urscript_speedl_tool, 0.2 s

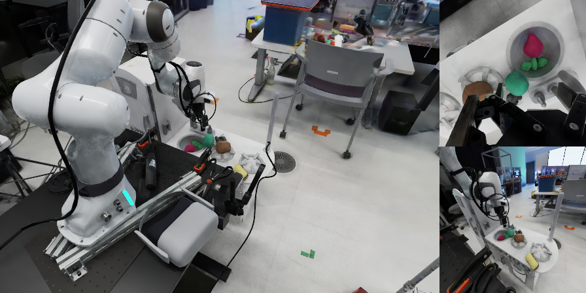R -108 837 1075, -1 100 4, -55 -4 83, 87. Camera 984, 0 67 74, 100 0 0

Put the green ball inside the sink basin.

speedl(in_tool([-0.067, -0.008, 0.037, 0.09, 0.01, 0.12]), a=5)
rq_move(0)
